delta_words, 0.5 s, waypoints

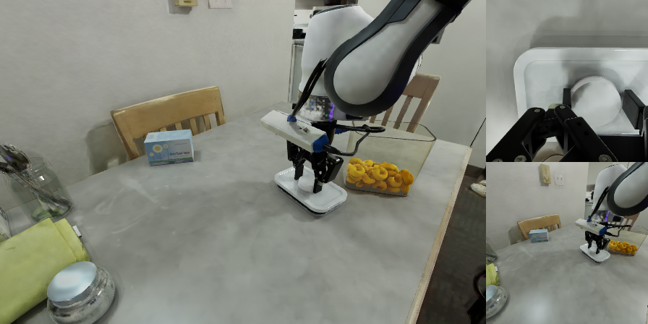R 145 338 449, -1 100 0, -54 -1 84, 57. Camera 376, -1 53 85, 100 2 0

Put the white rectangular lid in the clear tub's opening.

R right 4 up 45 near 4 tipaway 0 close 30
